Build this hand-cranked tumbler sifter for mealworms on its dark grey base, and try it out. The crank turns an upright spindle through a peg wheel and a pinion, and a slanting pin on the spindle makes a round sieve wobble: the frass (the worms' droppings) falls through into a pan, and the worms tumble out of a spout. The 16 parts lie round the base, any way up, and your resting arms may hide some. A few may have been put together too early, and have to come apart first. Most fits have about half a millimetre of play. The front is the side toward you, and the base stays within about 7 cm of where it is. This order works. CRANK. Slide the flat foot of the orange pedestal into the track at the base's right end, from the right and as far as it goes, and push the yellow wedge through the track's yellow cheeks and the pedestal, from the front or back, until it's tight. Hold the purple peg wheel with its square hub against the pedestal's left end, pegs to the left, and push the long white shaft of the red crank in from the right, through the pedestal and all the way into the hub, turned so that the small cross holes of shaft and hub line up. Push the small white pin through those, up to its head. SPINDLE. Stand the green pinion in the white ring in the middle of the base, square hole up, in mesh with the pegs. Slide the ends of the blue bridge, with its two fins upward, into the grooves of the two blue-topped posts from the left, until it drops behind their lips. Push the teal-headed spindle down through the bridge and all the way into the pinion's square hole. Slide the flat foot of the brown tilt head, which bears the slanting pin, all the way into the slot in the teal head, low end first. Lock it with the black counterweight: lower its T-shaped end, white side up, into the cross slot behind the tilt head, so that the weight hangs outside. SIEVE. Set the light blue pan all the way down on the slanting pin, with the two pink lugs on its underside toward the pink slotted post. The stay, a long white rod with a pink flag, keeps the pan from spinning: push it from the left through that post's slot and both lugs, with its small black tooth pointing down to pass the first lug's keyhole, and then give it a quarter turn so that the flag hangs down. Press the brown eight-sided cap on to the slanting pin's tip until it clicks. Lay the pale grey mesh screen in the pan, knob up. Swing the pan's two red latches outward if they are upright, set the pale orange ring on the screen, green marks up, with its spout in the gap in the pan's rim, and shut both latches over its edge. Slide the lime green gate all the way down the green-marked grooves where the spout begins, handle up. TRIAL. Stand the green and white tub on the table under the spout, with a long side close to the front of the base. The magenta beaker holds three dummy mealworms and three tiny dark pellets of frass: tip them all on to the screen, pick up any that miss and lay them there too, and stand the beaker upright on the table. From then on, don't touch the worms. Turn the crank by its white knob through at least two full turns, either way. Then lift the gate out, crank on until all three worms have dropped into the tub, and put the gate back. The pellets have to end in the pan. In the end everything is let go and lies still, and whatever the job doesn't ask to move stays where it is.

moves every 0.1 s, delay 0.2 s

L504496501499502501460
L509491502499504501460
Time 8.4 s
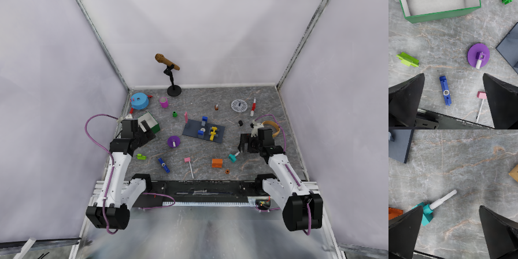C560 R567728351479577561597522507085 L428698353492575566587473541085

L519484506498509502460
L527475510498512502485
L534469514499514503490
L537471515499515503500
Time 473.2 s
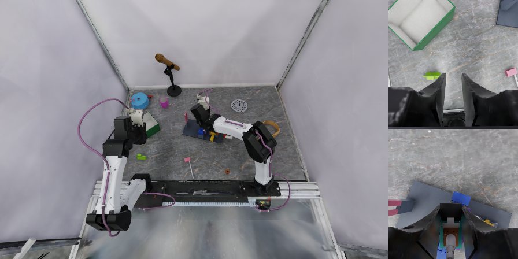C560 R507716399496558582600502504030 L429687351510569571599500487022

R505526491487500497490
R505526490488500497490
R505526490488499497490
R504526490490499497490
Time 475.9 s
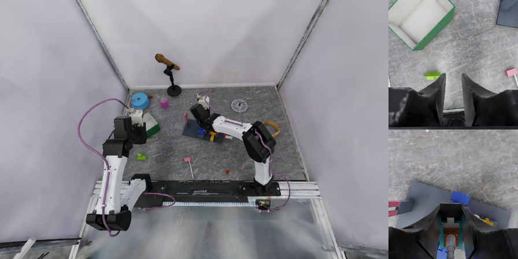C560 R508716399498558581600501502030 L429687351510569571599500487022

R505525485488498495490
R504525485488498496490
R504525484488498496490
R502525485488498496490
R502525486488498496490
R503525488488498496490
R504525489489498496490
R505525490489498496490
R506525490489498496490
R506525490489498496490
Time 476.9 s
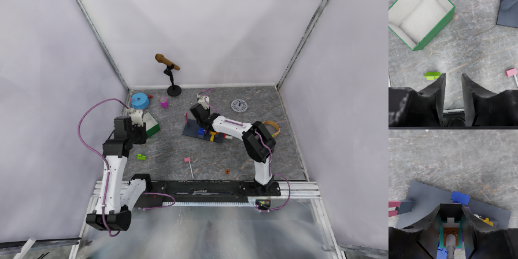C560 R508716399498559581600501502030 L429687351510569571599500487022

R507525490489498496490
R507525488489498495490
R507525486489498495490
R506525486489498495490
R505525486489498496490
R504525486489498496490
R504525487489498496490
R504522488490498496490
R503520489491498497490
R503518491491498498490
R502515492492499498490
R501513493493499499490
R501511495494499499490
R500508496495499500490
R500506497496499500490
R500506497496499500490
R500507497496499500490
R500507497496499500490
R500507497496499500490
R500507497496499500490
R500506497496499500490
R500506497496499500490
R500506497496499500490
R499498499499500501490
R499490501502501501490
R499490501
R499491501
R500494500
R500497500500500500490
R501500499
R501499499500500500516
R501499499500500500516
R501499499500500500515
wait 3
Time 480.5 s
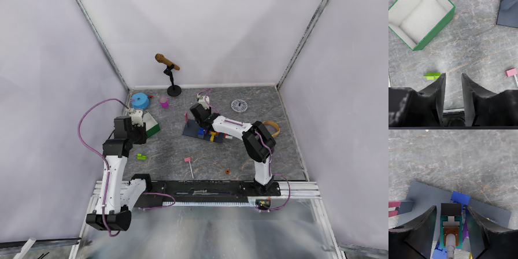C560 R508716399498559581600501502045 L429687351510569571599500487022

hold
hold
hold
hold
hold
hold
R500498500
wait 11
R501490494501501500500 L498501507499498500513
R501482489502502501500 L496502514499497499513
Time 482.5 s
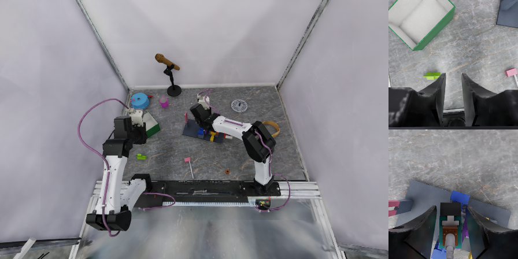C560 R508717399498559581600501502045 L429687351510569571599500487022

R502475480 L492500528500494499509
R503470474 L487495539502492498500
R501477477 L489492535504492498500
R504476489501500499500 L486489539506492499500
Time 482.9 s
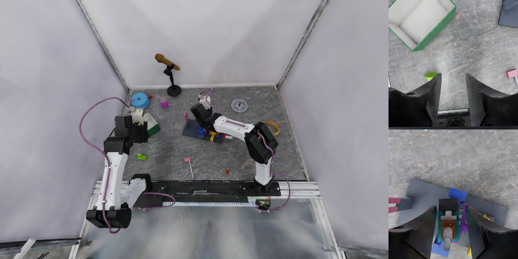C560 R509713396498559581600502501045 L428689354509572569599499488035

R509476501 L485489540507492499500
R512472507498499497500 L481490546506491499500
R517461510498498498500 L478494550504490500500
R522452513499497499500 L477495549504491500500
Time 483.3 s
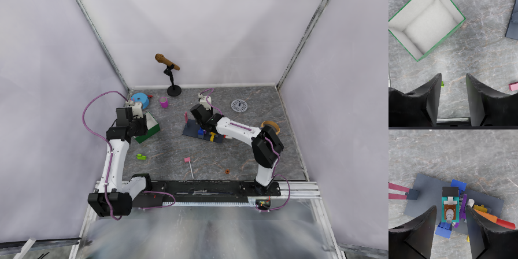C560 R509707391497559581600503502045 L425691364505573568600498495035

R528452510499496498500 L477494549505491500500
R521463506499496498500 L481491538506493500500
R522467500498496498500 L481492538506493500500
R524470495498495497500 L480493539505493500500
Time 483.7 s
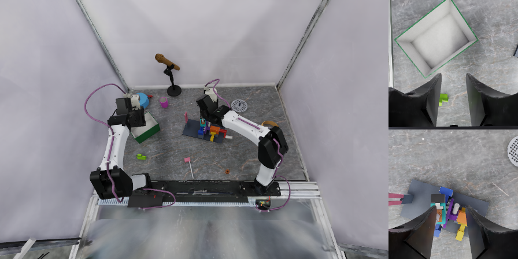C560 R517697395498561580600502501045 L419694377499574567600498503035

R531467493497495497500 L476494545505492500500
R525468496499496498500 L479495537504493500500
R526470492499496498500 L479497536504493500500
R526476487498495498500 L479497537504493500500
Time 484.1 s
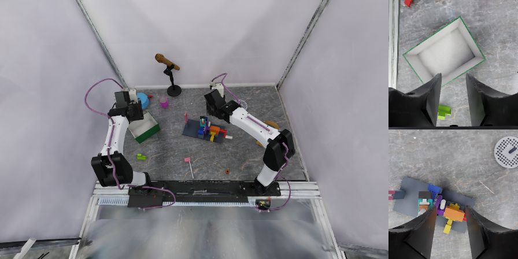C560 R526691394498564577600500502045 L414695388496574567600498509035

R532481482496495497500 L475497544504493500500
R528486486497496497500 L479498536504494500500
R528488483497496497500 L478500534503494500500
R527493480496496496500 L478500535503494500500
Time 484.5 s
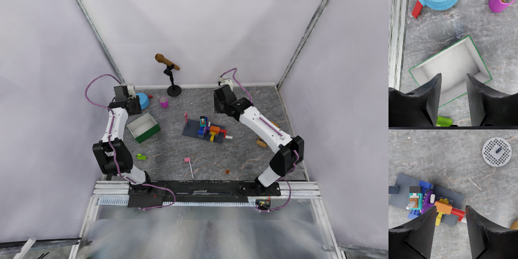C560 R535683391497564577600501503045 L408698398492575566599498513035

R532495476494496496500 L474500543504493500500
R526496481495497496500 L478500534503494500500
R526495478496496497500 L479505531502494500500
R526498475496496497500 L479505531502494500500
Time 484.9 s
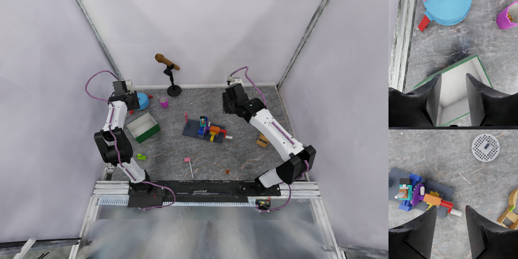C560 R544678386497565576600500504045 L402701409490575566598498518035

R531500471495496497500 L475506538502494500500
R524499478496496497500 L479505529501494500500
R522499477497496497500 L479509527500494500500
R522504475496495497500 L480509526500495500500
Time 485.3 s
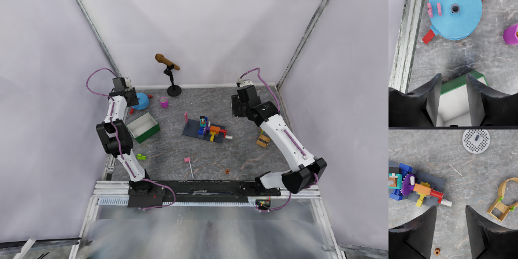C560 R553675378497567575600500504045 L397705418487575565598498521035

R528509469495496497500 L478510531500495500500
R522506476496496498500 L481510522500495499500
R519506475497496498500 L483512516498495499500
R518510474497496498500 L485511513498495499500
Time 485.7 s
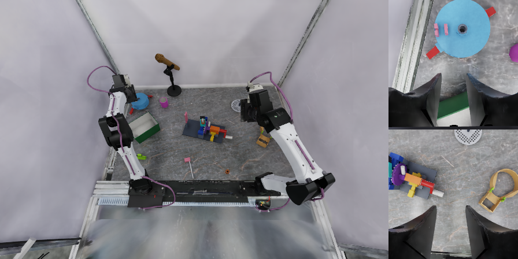C560 R562675370497567574600500504045 L392709428485575565597498524035

R523517470495496498500 L484508520500495500500
R518513476496496498500 L487506514500496500500
R516513478497496498500 L489507508499496499500
R512517481497495498500 L491505504499497499500
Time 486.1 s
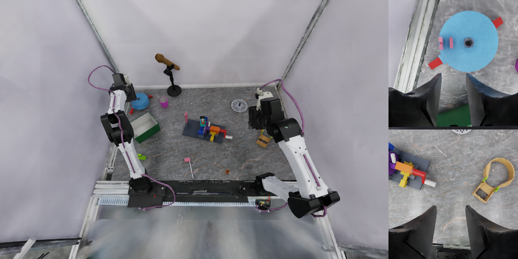C560 R570676361498568573600500503045 L388713434483575564596498527035

R514523481496496498500 L491501506500497499500
R514519483497497499500 L491501506
R507512489498496499500 L493502503
R505512495498496499500 L494501500
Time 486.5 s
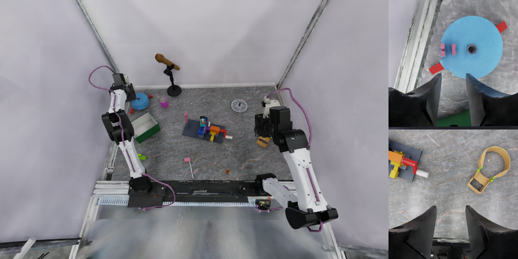C560 R576680353499568573600499503045 L387715436483576563596498528035

R504513499498496499500 L495500498499498500500
R505514501498497499500 L496499498
R504512503500497499500 L496499498500499501500
R503507505502496499500 L496499498
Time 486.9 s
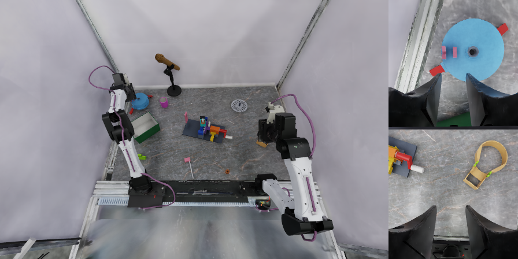C560 R579683349499568573600499502045 L386715436483576563596498528035

R502504507502496499500 L496499498
R499503508500497500500 L496499498
R496505508498497501500 L498499499
R495505507498497501500
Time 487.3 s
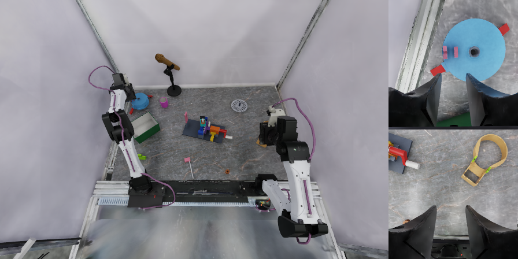C560 R581686348500568573600499502045 L386715436482576563596499529035

R496505507498497501500
R497504508498497501500
R497503508498497501500
R497503508498497500500
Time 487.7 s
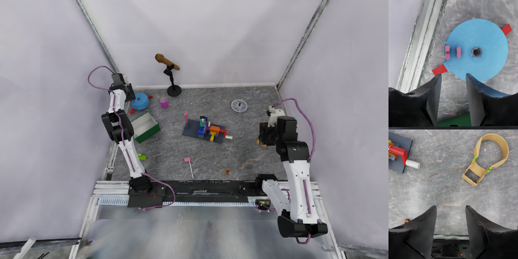C560 R581687347499569573600499502045 L385715436481576563596499529035

R498503508
R498501507
R499498505
R499496503
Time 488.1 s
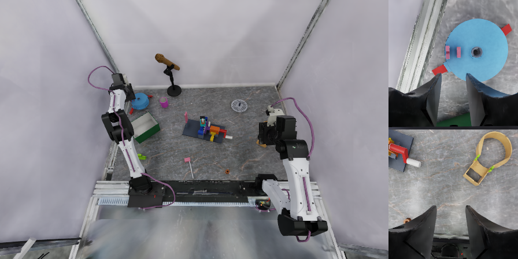C560 R580688348498571571600500503045 L385715436481576563596499529035

R499495502
R499496501
R500497501
R501497500 L500498500
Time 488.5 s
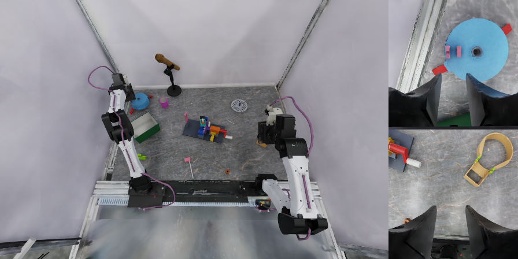C560 R580688349497571570600500505045 L385716436481576563596499529035

R501497500 L500498500
R500497500 L500498500
R500498500 L500497501
R500498500 L499495501
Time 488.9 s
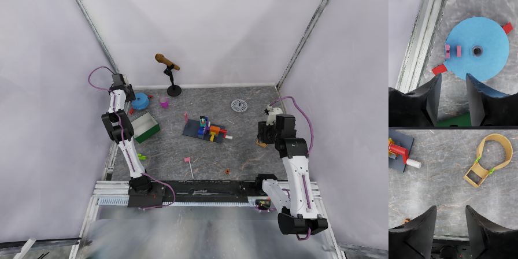C560 R580688350497571571600500505045 L385716436482576562596499529035

R501498500 L500495501
R500498500 L500496501
L500496501
L500496501
L500496501
L500496501
L500496501
L499496500
L500496501
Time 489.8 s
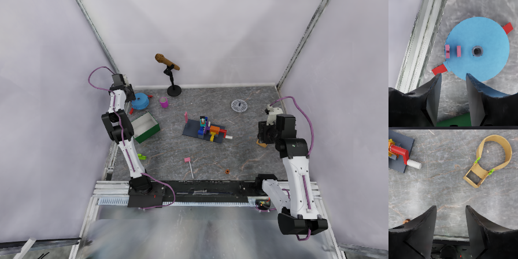C560 R580688350497570571600500505045 L385716436482576562596499529035

L500496501
L500499504
L499503507500500500500
L496508512
L495513515499499500500
L495523511497499499500
L496538508494499498500
L496546504492499498500
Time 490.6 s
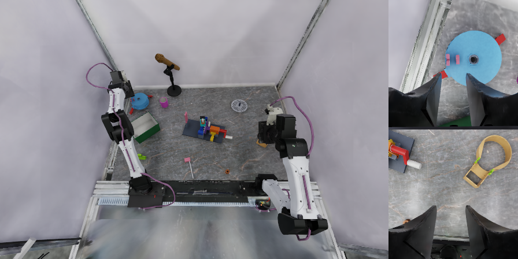C560 R580687350497570571600500505045 L384710440480571567596499529035

L496543506493499498500
L496537507494499498500
L496531506495499499500
L497530505495499499500
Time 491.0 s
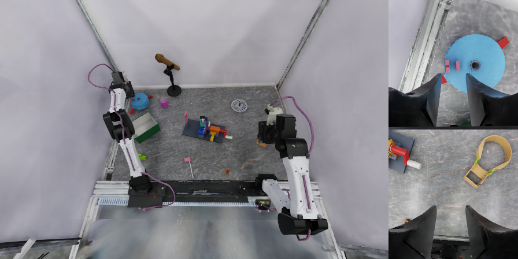C560 R580687350497570571600500505045 L383715442480573566596499529035

L498533503494500498500
L498535503494500498500
L498535500493499498500
L499535496492499498500
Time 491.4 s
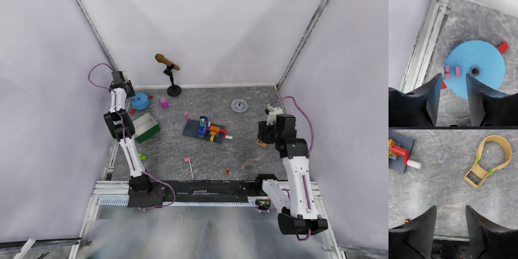C560 R580687350497570571600500505045 L382715444480571567596499529035

L499532496493499498500
L499530497493499498500
L499530497494499498500
L499530497494499498500
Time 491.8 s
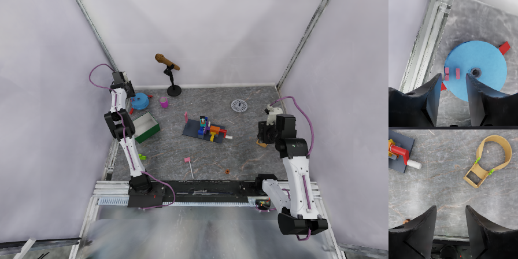C560 R580687350497570571600500505045 L382717444480572566596499529035

L499530497494499498500
L499528497494499498500
L499522497495499499500
L499509498
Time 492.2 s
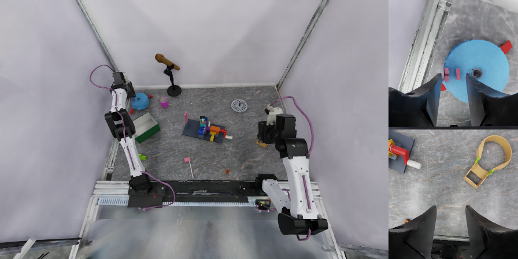C560 R580687350497570571600500505045 L382720444481574565596499529035

L499496500
L499496500
L500497500
L500497500
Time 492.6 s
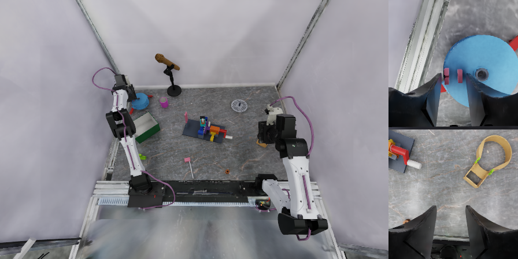C560 R580687350497570571600500505045 L382725443481576562595500530035

L500498500
L500498500
L500498501
L500498501
L500498500
L500498500
L500498500
L500498500
L500498500
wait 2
L500498500
hold
L500498500501500500465
L500498500501500500465
L500499500500500500476
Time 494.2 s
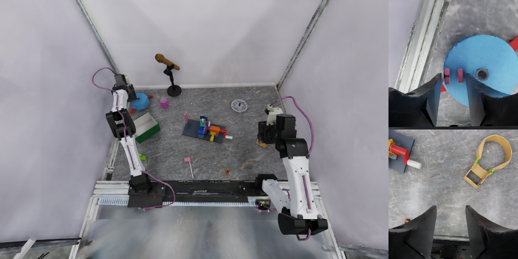C560 R580688350497570571600500505045 L382725443481576561595500530030

L500499500500500500475
L500499500500500500475
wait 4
R496499497501497500480 L501495499
R492498494501494499480 L502492498500500499490
R487496490504490498485 L507478497501501498490
